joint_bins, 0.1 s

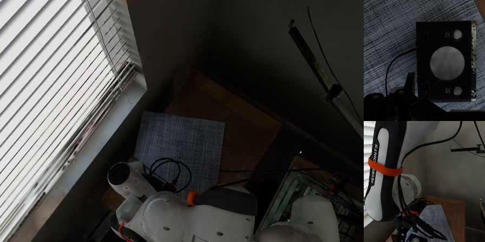R joints 31 35 -18 -128 28 145 -3, 445 92 79, -26 4 -97, 11 99 1, 87. Camera 300 131 1474, 14 -24 -96, -87 -50 0

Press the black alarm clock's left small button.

126 132 128 137 126 116 129 255
